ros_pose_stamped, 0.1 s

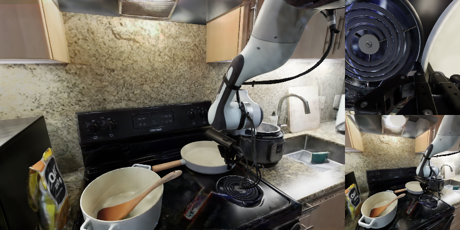R 494 -82 43, 4 0 -100, 100 4 4, 8. Camera 11 438 464, 86 -44 -26, -46 -89 -3
pose: {position: {x: 0.4944, y: -0.0821, z: 0.0428}, orientation: {x: 0.694, y: 0.720, z: 0.012, w: 0.014}}
gripper: {position: 0.0083}

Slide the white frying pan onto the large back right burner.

pose: {position: {x: 0.4978, y: -0.0738, z: 0.0344}, orientation: {x: 0.699, y: 0.715, z: 0.009, w: 0.006}}
gripper: {position: 0.0000}
